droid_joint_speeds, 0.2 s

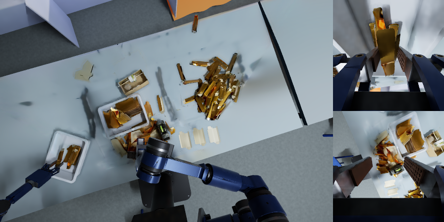R joints 38 76 -48 128 92 -15, 408 15 416, 6 25 -97, 96 -27 -1, 63. L joints 41 -26 -105 32 -39 63, 387 621 117, 32 -19 -93, 51 86 0, 32. Camera 515 -140 1133, 7 -2 -100, -20 -98 0

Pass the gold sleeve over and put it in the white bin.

[0.00, 0.00, 0.00, 0.00, 0.00, 0.00, 0.15, -0.01, 0.06, 0.01, 0.14, 0.05, -0.14, 1.00]
